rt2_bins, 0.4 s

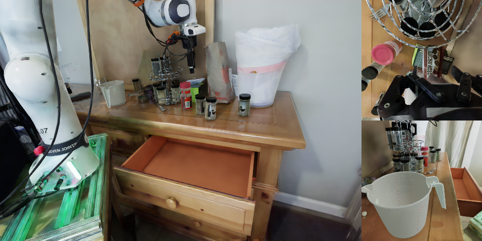R 573 272 161, 10 6 -99, 47 88 10, 80. Camera 216 -591 348, 26 85 -45, 94 -33 -9

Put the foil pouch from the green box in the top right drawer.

0 127 127 128 127 128 128 22
